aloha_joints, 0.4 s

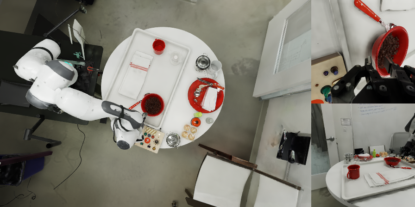R joints -37 39 9 -105 38 131 -36, 589 -199 81, 20 52 -83, 30 77 56, 30. Camera 675 -247 1351, -2 11 -99, 99 15 0
[-0.650, 0.679, 0.161, -1.831, 0.662, 2.284, -0.635, 0.36]

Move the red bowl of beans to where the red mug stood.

[-0.635, 0.720, 0.177, -1.829, 0.685, 2.337, -0.649, 0.35]
